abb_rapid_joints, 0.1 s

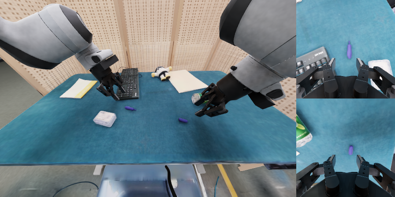R joints 11 -3 -5 -160 60 155 8, 379 -182 96, 12 39 -91, -97 23 -3, 50. L joints 3 10 -4 -140 -39 139 91, 454 179 93, -8 -42 -91, -97 25 -3, 50. Camera 124 -1 371, 73 8 -67, 8 -100 -2
T_ROB_R: MoveAbsJ [11.1,-3.4,-5.2,-160.1,60.3,154.7,8.4], vmax, fine, tool0;
T_ROB_R: g_MoveTo 50.0;
T_ROB_L: MoveAbsJ [2.8,10.1,-3.8,-140.1,-38.5,139.1,90.9], vmax, fine, tool0;
T_ROB_L: g_MoveTo 49.9;

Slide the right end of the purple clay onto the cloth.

T_ROB_R: MoveAbsJ [8.9,-9.0,-6.2,-163.0,53.7,151.0,13.5], vmax, fine, tool0;
T_ROB_L: MoveAbsJ [3.2,7.0,-2.7,-140.8,-35.2,135.2,87.8], vmax, fine, tool0;
T_ROB_L: g_MoveTo 50.1;
